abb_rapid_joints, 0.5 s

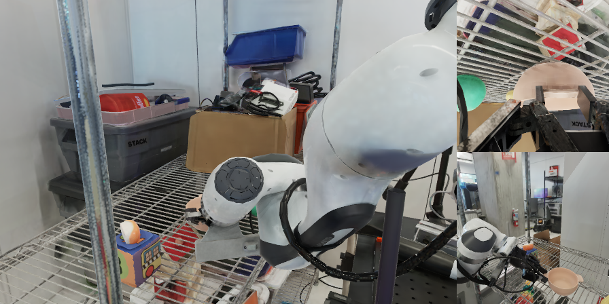R joints 65 77 -54 -116 8 177 88, 658 -30 59, 48 -63 -61, 80 61 -1, 41. Camera 305 617 469, 41 -85 -31, -90 -44 0
MoveAbsJ [64.6,76.7,-54.3,-116.4,8.0,176.7,87.9], vmax, fine, tool0;
g_MoveTo 41.3;

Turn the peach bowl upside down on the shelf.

MoveAbsJ [64.0,76.5,-54.2,-116.1,8.0,176.3,87.7], vmax, fine, tool0;
g_MoveTo 0.5;
